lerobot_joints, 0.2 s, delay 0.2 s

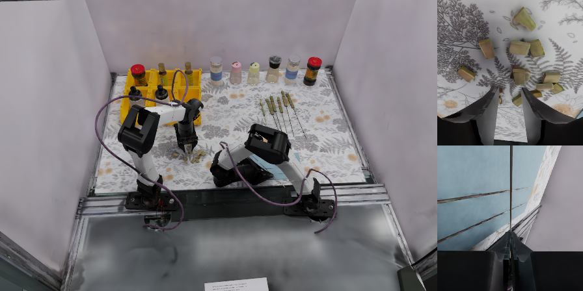R joints 76 126 69 -84 41 59, 129 -155 28, 51 -72 -47, 30 -36 88, 1. L joints -27 90 55 -46 -9 -42, 239 187 39, 21 8 -98, 27 -96 -2, 27. Camera -593 17 1155, 61 3 -79, 4 -100 0
{"right_j1.pos": 76.3, "right_j2.pos": 125.6, "right_j3.pos": 69.0, "right_j4.pos": -84.0, "right_j5.pos": 41.0, "right_j6.pos": 59.0, "right_grip.pos": 1, "left_j1.pos": -27.3, "left_j2.pos": 90.0, "left_j3.pos": 55.1, "left_j4.pos": -46.4, "left_j5.pos": -9.2, "left_j6.pos": -41.8, "left_grip.pos": 30}

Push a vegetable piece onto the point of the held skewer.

{"right_j1.pos": 76.3, "right_j2.pos": 124.2, "right_j3.pos": 69.7, "right_j4.pos": -87.8, "right_j5.pos": 43.7, "right_j6.pos": 61.1, "right_grip.pos": 0, "left_j1.pos": -28.3, "left_j2.pos": 90.1, "left_j3.pos": 55.8, "left_j4.pos": -44.8, "left_j5.pos": -11.6, "left_j6.pos": -46.9, "left_grip.pos": 31}
